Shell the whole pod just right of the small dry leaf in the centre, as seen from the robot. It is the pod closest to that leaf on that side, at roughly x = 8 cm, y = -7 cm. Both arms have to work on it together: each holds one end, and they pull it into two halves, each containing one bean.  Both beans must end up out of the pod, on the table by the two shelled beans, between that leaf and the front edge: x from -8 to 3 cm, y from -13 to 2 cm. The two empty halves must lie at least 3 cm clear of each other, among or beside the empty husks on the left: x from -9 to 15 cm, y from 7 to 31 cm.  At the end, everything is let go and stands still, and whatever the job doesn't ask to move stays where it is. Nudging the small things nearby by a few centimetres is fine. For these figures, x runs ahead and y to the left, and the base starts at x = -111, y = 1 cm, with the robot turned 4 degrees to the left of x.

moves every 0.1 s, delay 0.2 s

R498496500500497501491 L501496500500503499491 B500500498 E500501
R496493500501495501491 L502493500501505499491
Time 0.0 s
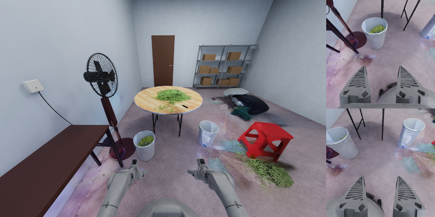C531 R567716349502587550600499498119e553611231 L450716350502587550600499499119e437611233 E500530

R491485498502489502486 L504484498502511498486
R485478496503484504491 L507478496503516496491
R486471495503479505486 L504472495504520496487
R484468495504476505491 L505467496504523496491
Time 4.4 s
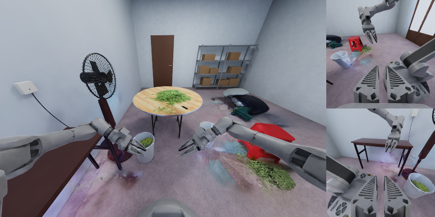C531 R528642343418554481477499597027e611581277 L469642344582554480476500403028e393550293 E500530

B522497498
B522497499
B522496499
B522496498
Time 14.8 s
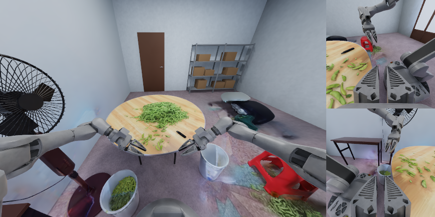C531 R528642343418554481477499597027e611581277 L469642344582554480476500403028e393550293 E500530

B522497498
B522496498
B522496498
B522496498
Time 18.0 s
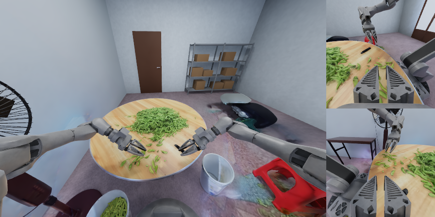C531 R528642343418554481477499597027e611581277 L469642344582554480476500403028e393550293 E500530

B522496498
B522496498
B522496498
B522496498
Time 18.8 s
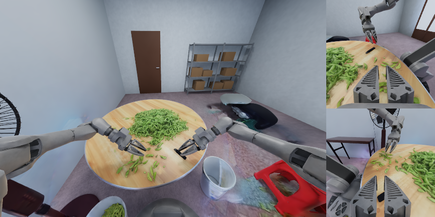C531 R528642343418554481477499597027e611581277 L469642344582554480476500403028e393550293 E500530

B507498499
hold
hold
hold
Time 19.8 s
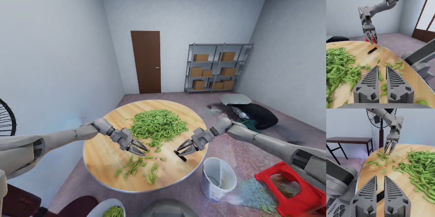C531 R524643344417554485481499598027e612581276 L472643345581554479475500403028e395551295 E500530

R465515498500510500500 L543515504499505500500
R471515497499508500500 L534515502499504500500e527507522
R479518494498505500500 L525516499e523505517
R485517497 L516510503
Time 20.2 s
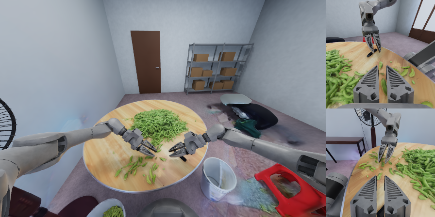C531 R510648345416554497496498600027e614582271 L487649346580554474469499405028e404555302 E500530

R489517496 L512511501
R493513498 L507510498
R495509498 L505509496
R498505499 L502505498
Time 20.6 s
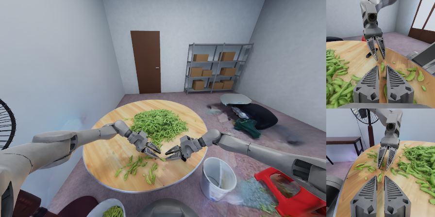C531 R504654344416554499499500600027e612584270 L493654346580554473468500405028e410557306 E500530

R499503499 L501503498
R500502499 L500502498
R500502499 L500502498
R500502499 L500502498
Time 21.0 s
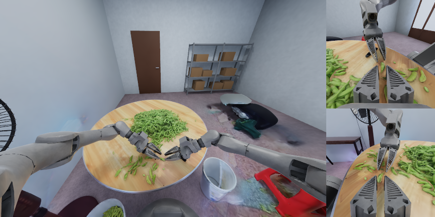C531 R503655344416554499499500600027e611585271 L494655346580554473468500405028e411558306 E500530

R500502499 L500502497
R500502499 L500501498
Le503498503
hold
L502496505
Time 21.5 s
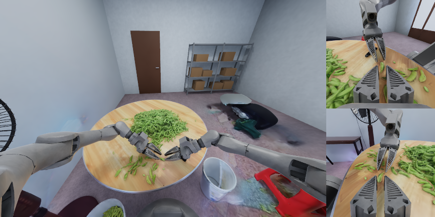C531 R503656344416554499499500600027e611585271 L494656346580554473468500405028e411559306 E500530

L501498503
hold
hold
hold
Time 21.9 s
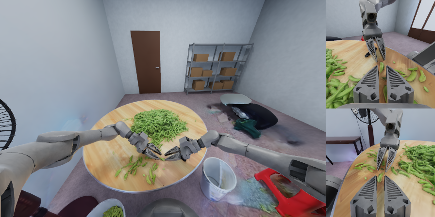C531 R503656344416554499499500600027e611586271 L494656345579554473468500405028e411558307 E500530

hold
hold
R499501499 L500501499
R499502499 L501503499500501500500
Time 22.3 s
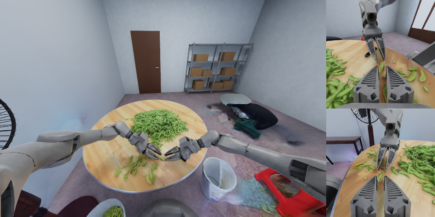C531 R503656344416554499499500600027e611586271 L494656345579554473468500405028e412558307 E500530

R499503499 L501503499
R499502500 L501503497
R499502500 L501503497
R499502500 L501503497e506499505
R499502500 L501504498e507498505
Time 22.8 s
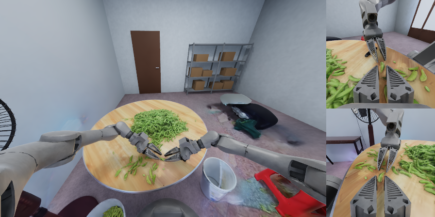C531 R503657343416554499499500600027e610586270 L494657346579554473467500405028e413558307 E500530

R499502500 L501499504
R499503500 L501501501
R499503500 L501503499
R499502500 L501503499
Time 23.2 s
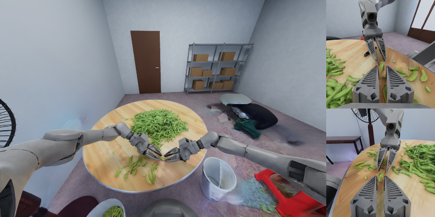C531 R503658343416554499499500600027e610586270 L495658345579554472467500406028e415558308 E500530

L501503498
R499502501 L500504498e507500504
R499503501 L500504498e509500505
L501500502
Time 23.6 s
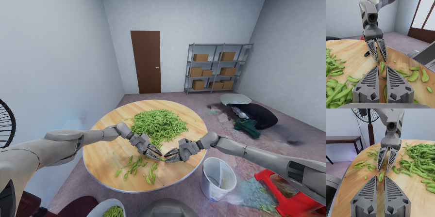C531 R502659343416554499499500600027e610587270 L495658345579554472467500406028e415558309 E500530

R500501500500501500472 L501500501501501500472
R500501500500501500472 L500501500500501500472
R500500499500500500488 L499501499500501500488
R501500500500500500488 L500501499500500500488
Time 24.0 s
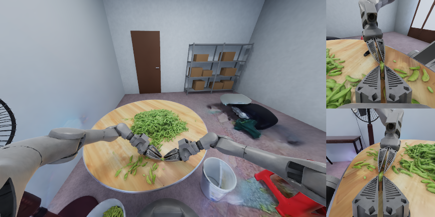C531 R502659343416554500500500600012e609587270 L495659345579554472467500406013e417558310 E500530

R501500500499500499488 L500501499500500500488
hold
hold
hold
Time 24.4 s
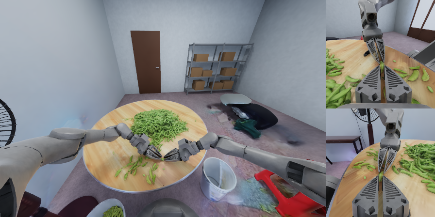C531 R502659343416554500500500600012e609587270 L495659345579554472466500406013e417558310 E500530

hold
R501498500 L500498500
R500496500 L500496500
R502493500 L497493501
R504490501 L495490503
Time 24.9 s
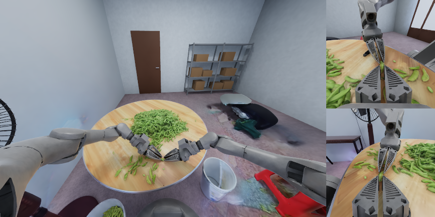C531 R502659343416555499499501600012e610587270 L496659344579554472466500406013e417558310 E500530

R508490500 L492490502
R510491498501500499490 L490492500501499502490
R514492489502498494490 L490495487502497507490e469466490
R517493480501496490490 L490493478503496510490
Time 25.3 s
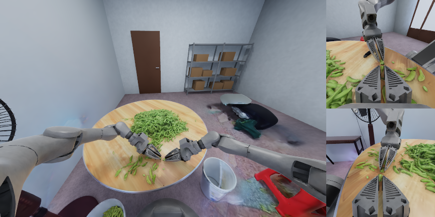C531 R504657342417556499499501600012e612584269 L494656344579554472466500406013e413554309 E500530

R520493476502495487490 L491486473505495512490
R521493471503495484490 L493487468506494514490
R517495475503495482490 L495489472506494517490
R512496482503495481490 L497491481506494518490
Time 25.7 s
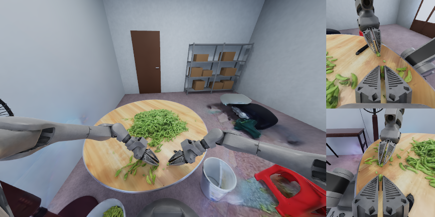C531 R510655333424565495494501600012e618579267 L491656334572565476470499405013e400541303 E500530

R504496491503496480490 L499494492506496520490
R497497498504496479490 L500497497505497521490
R493496502505496480490 L502499499505497521490e519486523
R491493504505496481490e464502547 L503500499505498521490e528491530
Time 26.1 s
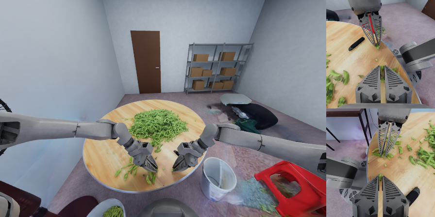C531 R516655324446584492488502599012e620574271 L489655324554583487478499402013e392528294 E500530

R491493505504497487490 L501503494503499516490
R490492506504497492490 L501503493501500510490
R494495504502498496490 L501501497501500505490
R495495504
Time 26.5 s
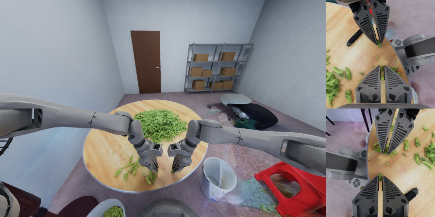C531 R516656323471596494484502599012e608575287 L489655324530595495483500402013e401524304 E500530

R498498503
R499499502
R499499502
R499499502
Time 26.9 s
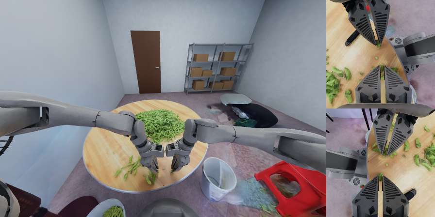C531 R515655324475597494482501598012e605575291 L489656324526597496483500402013e403524306 E500530

R499499502
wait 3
R495497502500500504490 L496496501499499497490
R491494504500501507490 L493493502499498493490
R480493507498502511490 L482489508500496488490
R469492511497502514490e500507493 L472485512499494484490
R457496516496502515490e489511500 L460488517499493484490
R449498522497502514490 L451493521500493486490
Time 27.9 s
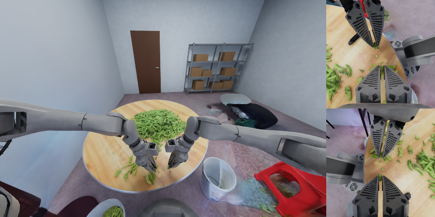C531 R510651327466594495483499599012e606576289 L486654324534594495484500401013e396524299 E500530

R443499523497502513490 L447497520500494487490
R440499522497501513490 L446500519499495487490
R438499523498501514490 L444502517499495487490
R438499524498502514490 L445502516499494487490
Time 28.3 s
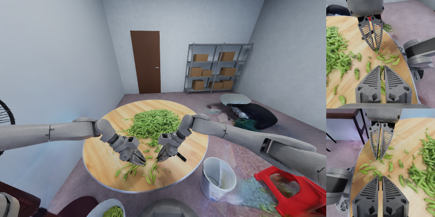C531 R488650338446584493487500599012e596582291 L467649332556583497493501400013e382527278 E500530

R439502523497501512490 L445504516499495490490
R439503523497501510490 L446507515500497492490
R447507519499501507490 L455513512500499495490
R456512515500500504490 L463520508499500497490
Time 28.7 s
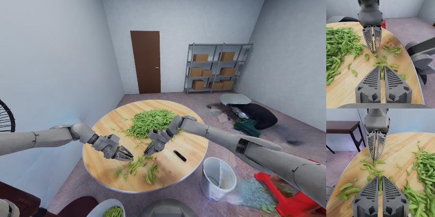C531 R465651349432573493489500599012e580587294 L445649340569572501501500400013e382531278 E500530

R474516507 L479521503
R487515503 L491523498
R496511500 L498514497
R499507499 L500508497
